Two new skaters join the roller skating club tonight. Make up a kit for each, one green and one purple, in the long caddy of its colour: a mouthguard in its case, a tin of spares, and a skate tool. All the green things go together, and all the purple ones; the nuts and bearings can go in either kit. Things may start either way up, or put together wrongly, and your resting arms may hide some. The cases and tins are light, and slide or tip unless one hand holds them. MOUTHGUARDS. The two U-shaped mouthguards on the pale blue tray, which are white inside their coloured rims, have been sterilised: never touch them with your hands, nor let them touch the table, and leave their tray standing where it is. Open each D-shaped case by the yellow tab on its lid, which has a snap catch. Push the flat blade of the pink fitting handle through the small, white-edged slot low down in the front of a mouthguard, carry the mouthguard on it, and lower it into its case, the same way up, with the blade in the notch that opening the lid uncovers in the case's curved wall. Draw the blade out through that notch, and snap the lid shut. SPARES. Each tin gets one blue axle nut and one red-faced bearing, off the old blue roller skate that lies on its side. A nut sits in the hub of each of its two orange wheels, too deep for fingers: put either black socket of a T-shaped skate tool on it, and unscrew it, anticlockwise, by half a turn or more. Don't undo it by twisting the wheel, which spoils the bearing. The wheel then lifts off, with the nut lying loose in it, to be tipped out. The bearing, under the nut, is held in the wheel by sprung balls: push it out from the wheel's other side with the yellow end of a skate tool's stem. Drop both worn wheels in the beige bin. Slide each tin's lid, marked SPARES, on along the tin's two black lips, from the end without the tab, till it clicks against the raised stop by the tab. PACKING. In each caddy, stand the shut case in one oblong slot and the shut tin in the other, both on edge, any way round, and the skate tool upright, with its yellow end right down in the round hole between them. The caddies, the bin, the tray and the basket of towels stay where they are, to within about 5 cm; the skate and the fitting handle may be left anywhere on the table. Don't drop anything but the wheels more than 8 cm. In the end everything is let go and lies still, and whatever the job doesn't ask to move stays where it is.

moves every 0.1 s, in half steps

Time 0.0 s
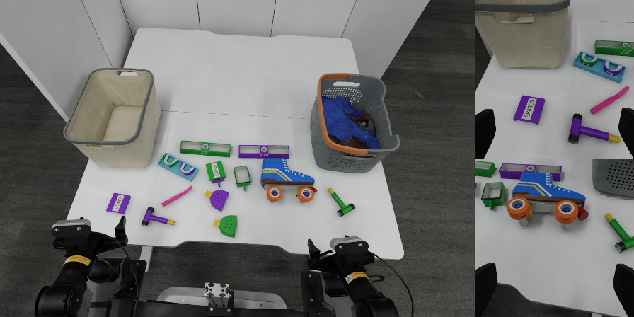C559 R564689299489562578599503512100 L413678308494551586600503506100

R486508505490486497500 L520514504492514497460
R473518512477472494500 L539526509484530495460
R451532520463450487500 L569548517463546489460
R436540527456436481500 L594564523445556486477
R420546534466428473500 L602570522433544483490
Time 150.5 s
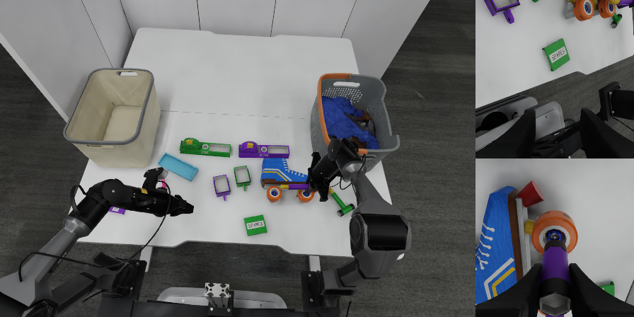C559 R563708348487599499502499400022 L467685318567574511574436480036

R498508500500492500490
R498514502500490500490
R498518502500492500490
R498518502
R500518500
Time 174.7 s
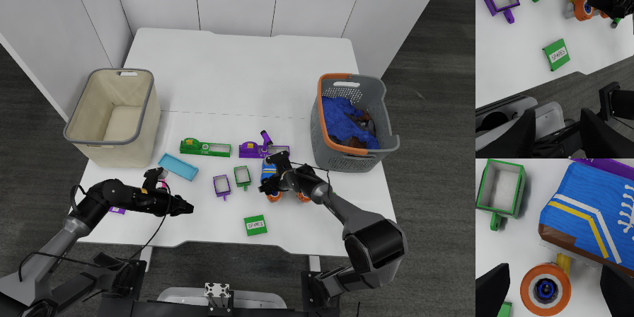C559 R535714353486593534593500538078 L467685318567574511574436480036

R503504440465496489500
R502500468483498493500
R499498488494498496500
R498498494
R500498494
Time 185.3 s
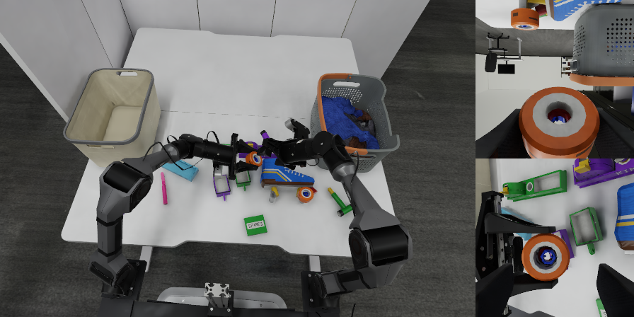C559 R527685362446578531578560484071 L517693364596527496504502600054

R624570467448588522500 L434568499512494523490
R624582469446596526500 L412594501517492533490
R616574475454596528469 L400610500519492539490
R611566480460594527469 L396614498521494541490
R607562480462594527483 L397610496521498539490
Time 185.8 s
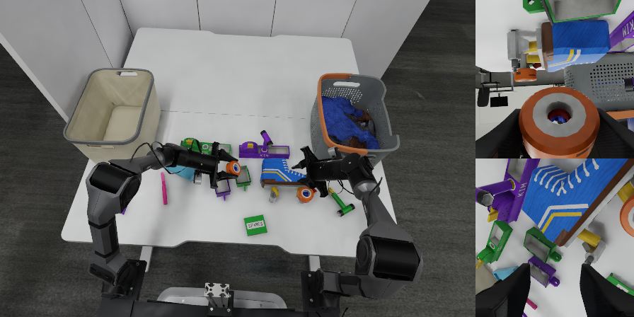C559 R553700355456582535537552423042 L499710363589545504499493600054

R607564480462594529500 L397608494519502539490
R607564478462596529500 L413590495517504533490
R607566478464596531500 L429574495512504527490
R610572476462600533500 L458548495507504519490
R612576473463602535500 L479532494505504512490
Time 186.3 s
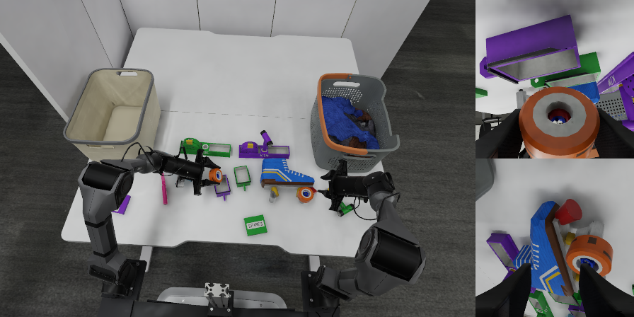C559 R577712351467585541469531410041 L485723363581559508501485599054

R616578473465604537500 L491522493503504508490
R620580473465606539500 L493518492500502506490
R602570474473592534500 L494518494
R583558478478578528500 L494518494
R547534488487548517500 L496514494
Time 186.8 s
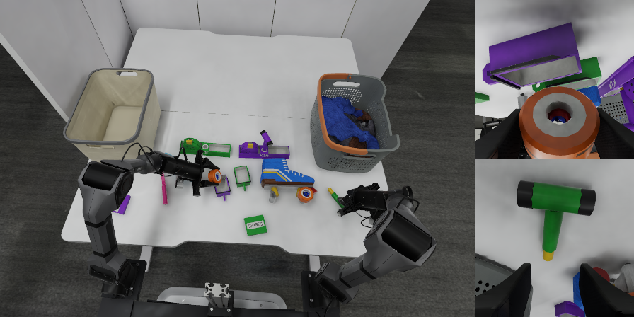C559 R599725346476588542417504445041 L484724363580560508501484599054

R520518496493524511500 L498510496
R504508502498510506500 L500508496
R500506502498504504500 L500506498
R498506500 L500504498
R498506500
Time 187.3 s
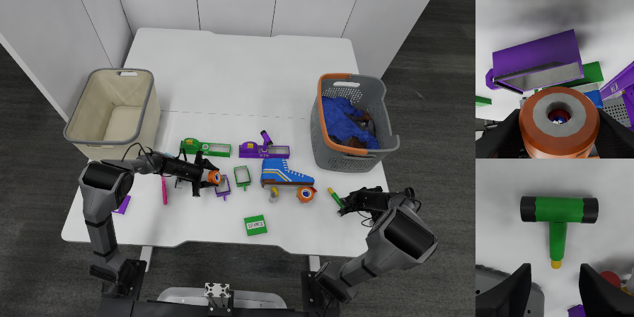C559 R600727346477588541414501450041 L484725363579561508502484599054

R498504500
hold
hold
hold
hold
R496514502
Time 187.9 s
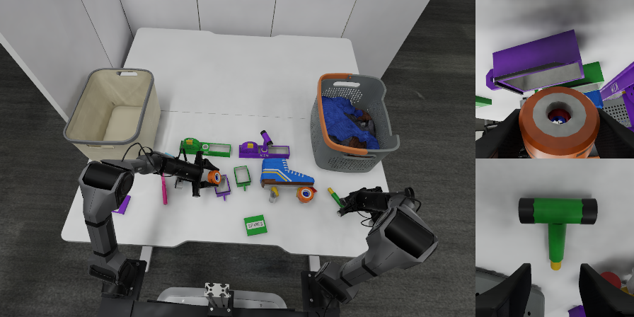C559 R600727346476588541413500451041 L484725363579561508502484599054

R492530507
R489550511
R485564511
R483558509
R486548505
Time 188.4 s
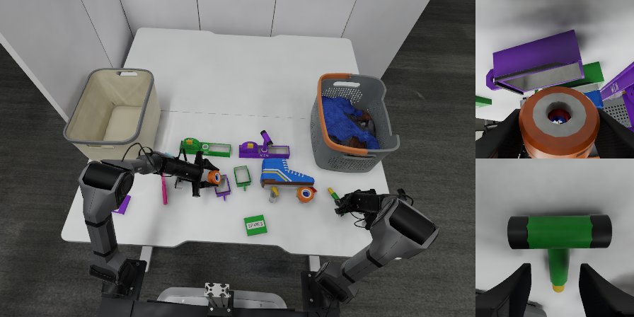C559 R599737348476588542412499453041 L484725363579561508502484599054

R490532503
R490524501
R490514497
R490510495
R490506495500496500467
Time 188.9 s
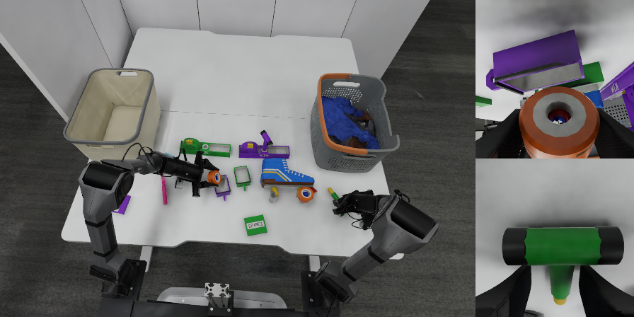C559 R599740349477588542412500453034 L484725363579561508502484599054

R490506495498496500467
R492506495498496500482
R491506493498496500491
R491506493498496500491
R492506495498496500491
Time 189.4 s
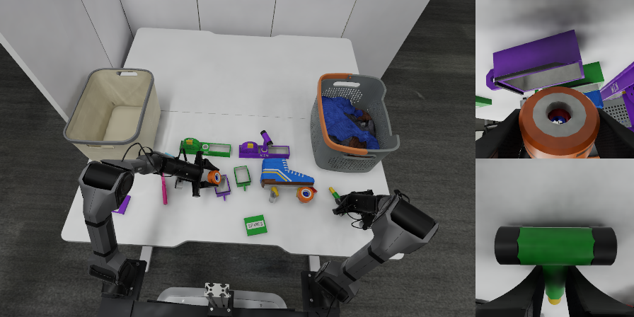C559 R599740349477588543412500453017 L484725363579561508502484599054

R492504495
R494504494
R494504494
R494504494
R494504494
R494504494
R494504496
R494504496
R494492494 L502500502512510501490
R494480494 L504498504524520502490
R480450500506488494490 L505498510544534503490
R469420508515478485490 L507494514558544504490
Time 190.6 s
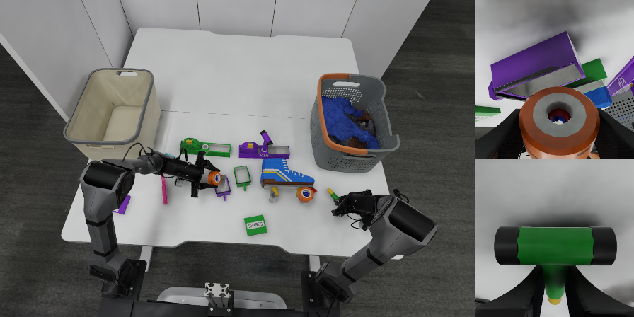C559 R597737348477588541415502448018 L484726363579561507515471594054

R447392520530458472490 L509490517567550505490
R432378527539446465490 L511490517569552505490
R416376530545432456490 L511492517569552505490
R406376533549424454490 L511492515569552505490
R396386536551418452490 L511492515571552505490
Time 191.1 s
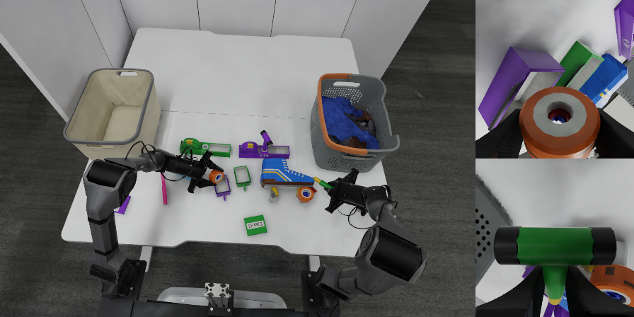C559 R580715353478581554449538423018 L485726365579562506546435561054

R391392538552414450490 L511492513571552505490
R383404541551410452490 L513492513571552507490
R379412543551410452490 L513492511571552507490
R375422550551408454490 L513494511573552507490
R372430554551408456490 L511494511573552507490
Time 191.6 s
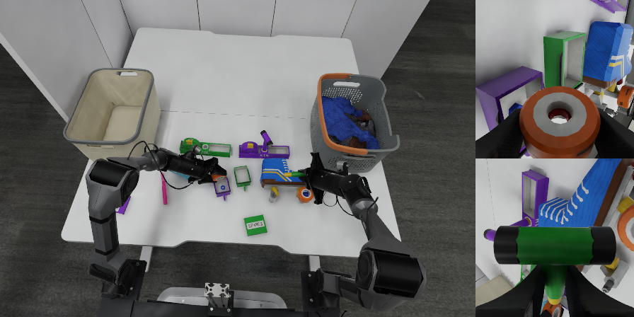C559 R555703358463574557514565425018 L488726365579562505561421511054

R366446554551408458490 L511496509573550507490
R360462555549408458490 L511494509573550507490
R358474555551410460490 L511494507573550507490
R356478557551412462490 L511494507571548505490
R356482559555416464490 L508494505571548505490
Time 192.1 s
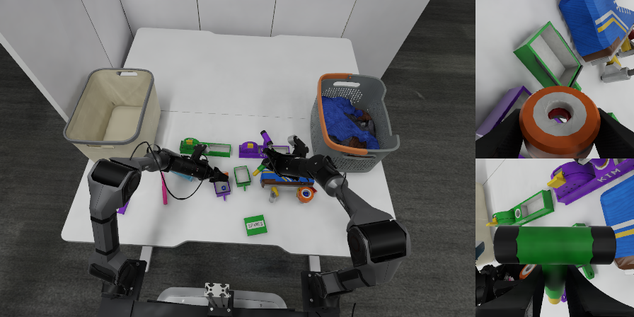C559 R522701367445570545572567484018 L490726364578562505555436446054

R356482559558420468490 L508494503571548505490
R358480557562424469490 L508496501561540505490
R358474557564426473490 L506496500550532504490
R397472546551448482490 L504494502530518502490
R439472537537468491490 L502492506516506499490
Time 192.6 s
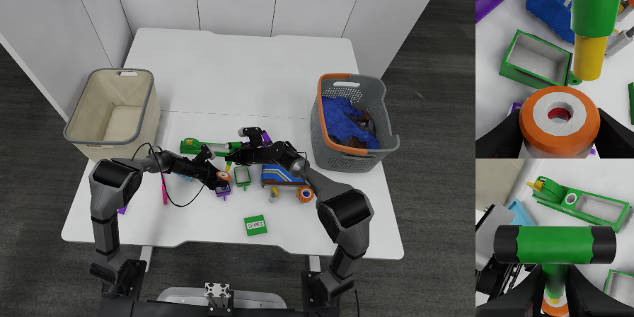C559 R494703373436568536576548544018 L491727363578563505537461416054

R476474526522486496490 L501490510506498498490
R492476525514496501490 L501490510
R497480518510502503490 L501490508
R497486514510502503490 L501490508
R495492508508504505490 L501492508
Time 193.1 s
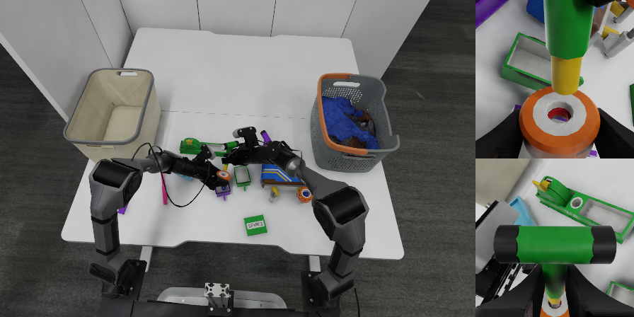C559 R492705374436568536574544551018 L491727363578562506538461416054

R494500502506504506490 L500492506
R496494506506504504490 L500494504
R499484510506502504490 L500494502
R499476514506502504490
R499474516506504504490
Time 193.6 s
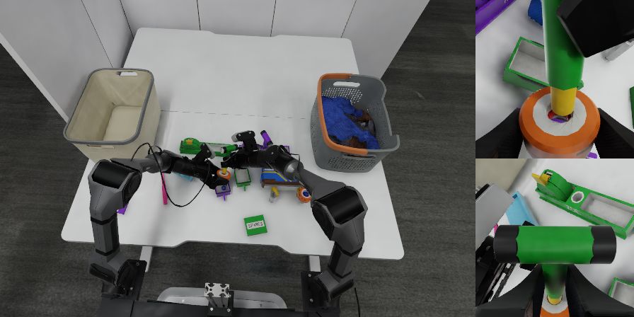C559 R491708373436567536574544551018 L491726364578562507538462416054

R501476516506504504490
R501476516506504504490
R499476514504502504490
R499478512504502504490
R501482508
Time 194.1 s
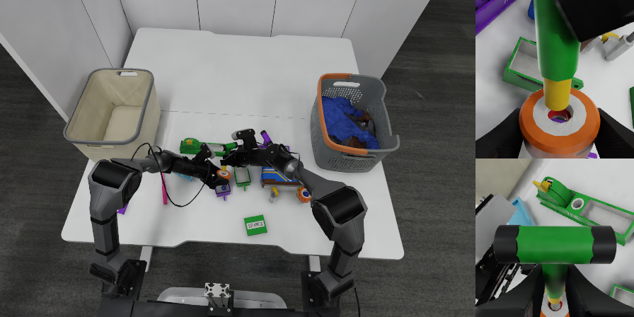C559 R491706374435566538574543551018 L491726364578562507538462416054

R500490502
R500492502
R500494500
hold
hold
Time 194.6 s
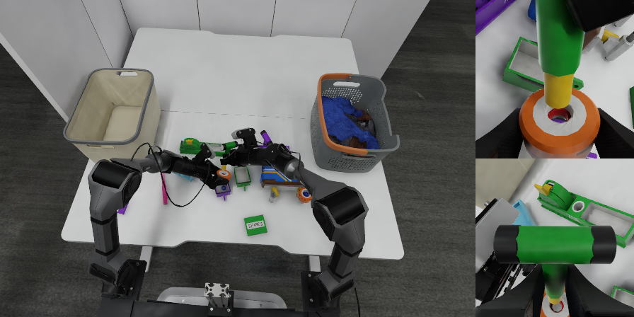C559 R491705375435566539574543551018 L491726364578562507538462416054

hold
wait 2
R502504498
R504506498
R508510495
R510516493
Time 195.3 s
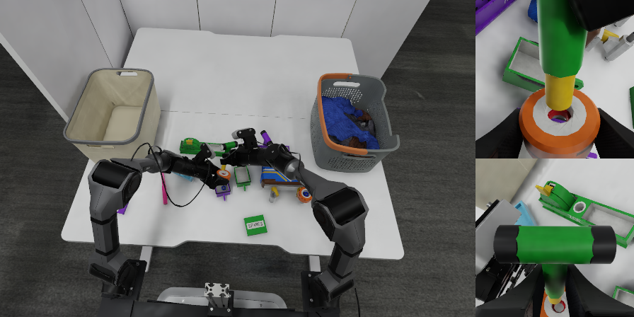C559 R491705374434565538574544551018 L491726364578562507538462416054

R510518493
R508518495
R506518496
R504518494
R502520494
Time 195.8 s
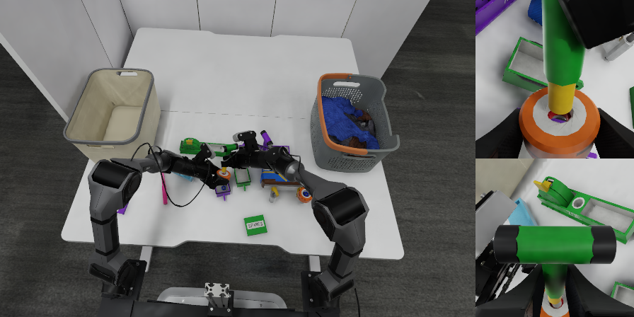C559 R491707373434565539574545550018 L491726364578562507538462416054

R499520492
R499520492
R499520492498496496490
R497518492
R497516492
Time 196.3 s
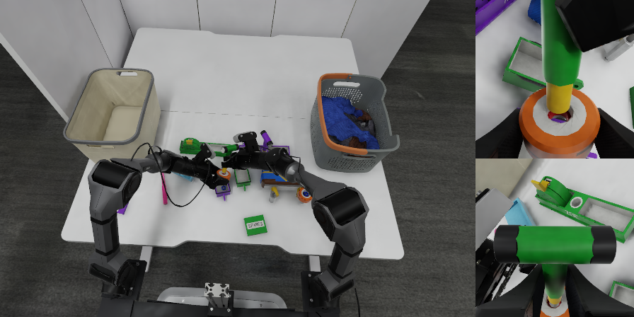C559 R492707373435565540574544550018 L491726364578562507538462416054

R500516494
R500516494
R500516494
R500514494
R498510494
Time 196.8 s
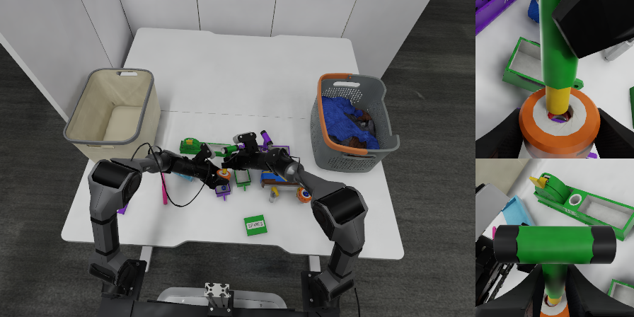C559 R492709373435565539574544550018 L491726364578562507538462416054

R498506496
R498504496
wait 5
R498500496
R498498494
R495496492
R493494490
R493496490
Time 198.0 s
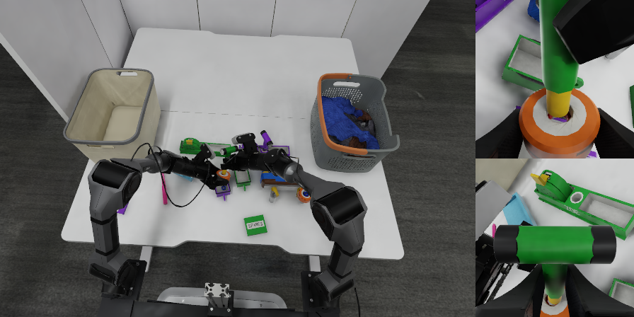C559 R491709372435566538574543551018 L491726363578562507538462416054

R493498488
R498502494
R500504496
R500510494
R497516492
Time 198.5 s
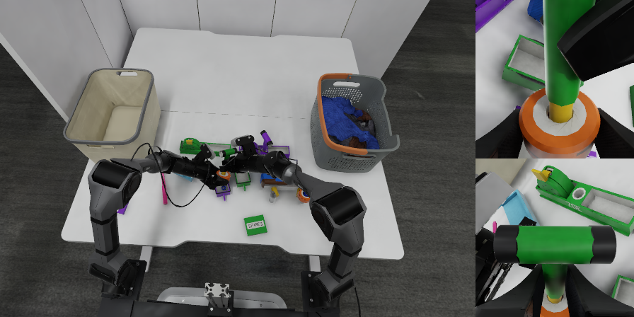C559 R491710371435566539574543551018 L491726363578562507538462416054

R497518490
R497522488
R499520488
R499520488 L502496500
R499520488 L504496498
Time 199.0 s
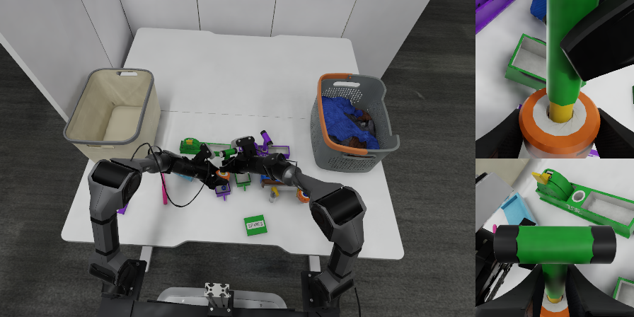C559 R490711371435564540574543551018 L490726364578563508539463416054

R499520488 L504496498
R499520488 L504496498
R499520488 L504496498
R499518488 L502496500
R499516490 L502496500
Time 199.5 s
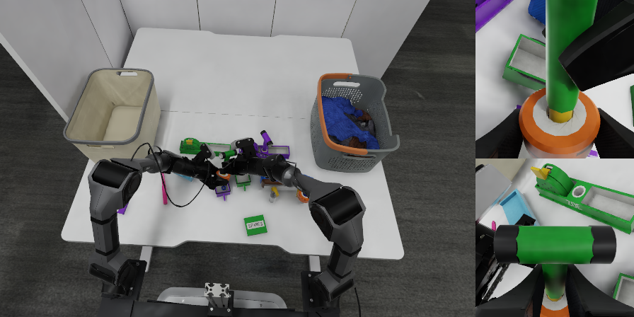C559 R490713370435566539574543551018 L491726363578562507538462416054

R500510496
R500492506 L498502504
R500492504 L498502504
R500494504 L498502504
R500494504
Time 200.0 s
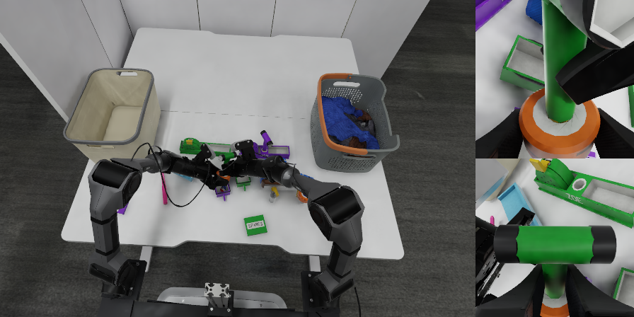C559 R490714369435566538575543551018 L491726363579562506537461416054

R500494504
R500494504
R500494504
R500494504
R500494504
R500494502
R500496502
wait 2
R500492504
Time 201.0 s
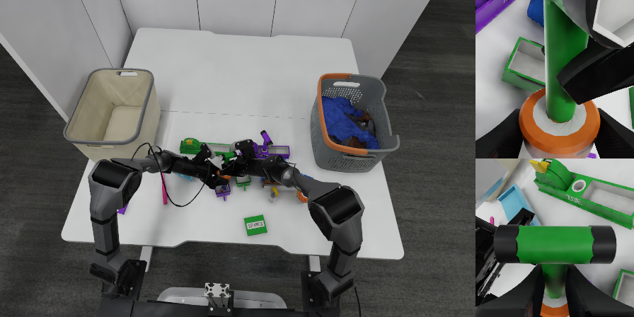C559 R490714370435566538574543551018 L491726364579561507538462416054

R502486506
R505476512
R507468516 L498502498
R507462519 L498504498
R510456521 L496508496
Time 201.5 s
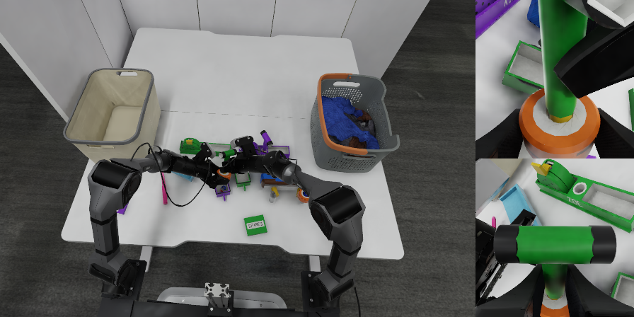C559 R491711371435567536574543552018 L491725364579561508538462415054

R512448525504504502490 L498508496
R514442527506504502490 L498506496
R514438529506504504490 L498506494
R514438529506504504490 L498506496
R530456500509498491490 L500504494
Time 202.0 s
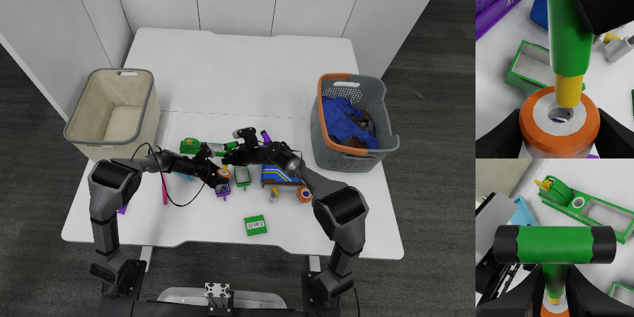C559 R492704374435567536574543552018 L491725364578562509538463415054

R548474472515492481490 L501502492
R575492432521478462490 L493494492
R595506405526468450490 L483484493
R608518394530458440490 L470466496500502500490
R612526395533452435490 L458448499502500500490
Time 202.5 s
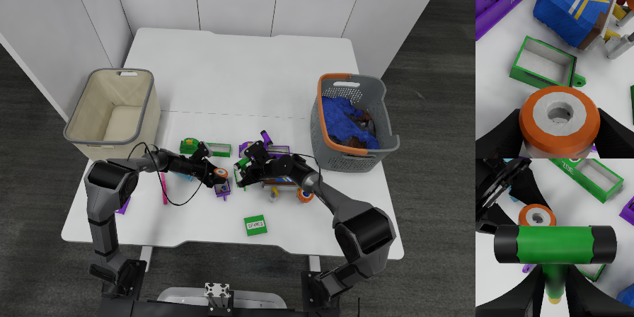C559 R509705356450581532568514572018 L487723365578562509539463416054

R609534403533446433490 L435426521514492503490
R605538410533442433490 L417412542522484504490
R596544419529436432490 L404406559531478508490
R593548425527430430490 L399406566533474510490
R587554435524422426490 L393410570533472512490
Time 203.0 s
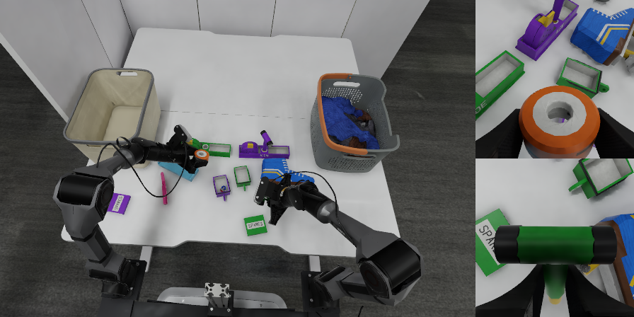C559 R531715336480593530526476593018 L470706375573562529552479417054

R584558444520416424490 L391412572533472514490
R575558456516412425490 L390414579533472516490
R568558465512410425490 L388412581533470518490
R556554478507408427490 L386416581533470518490
R551556484501408428490 L384418581531470518490
